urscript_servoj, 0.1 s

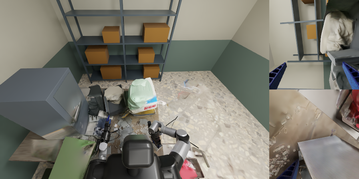R joints -60 -56 73 -95 -79 86 21, 254 -265 29, -30 -21 -93, -79 -50 36, 66. L joints 7 6 3 -113 87 9 -98, 486 231 245, 98 -16 8, 9 5 -99, 103. Camera -60 0 1253, 69 -4 -72, -5 -100 1
servoj([-1.0452, -0.9822, 1.2746, -1.6514, -1.3782, 1.5083, 0.3649]) # right
rq_move(91) # right
servoj([0.1210, 0.0995, 0.0485, -1.9751, 1.5150, 0.1574, -1.7053]) # left
rq_move(2) # left

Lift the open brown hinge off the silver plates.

servoj([-1.0828, -0.9896, 1.2520, -1.6706, -1.4103, 1.5491, 0.3804]) # right
rq_move(93) # right
rq_move(1) # left
